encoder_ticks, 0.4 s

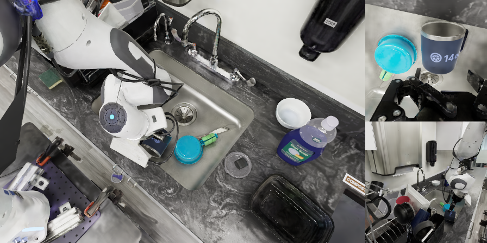R joints -2 35 -3 -131 134 171 -148, 456 -81 -32, 35 5 -94, -16 99 0, 87. Camera 247 -390 773, 34 29 -89, 64 -77 -1
2021,2449,2018,561,3571,3999,365,87

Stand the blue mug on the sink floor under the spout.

2038,2507,1988,582,3605,3956,321,88
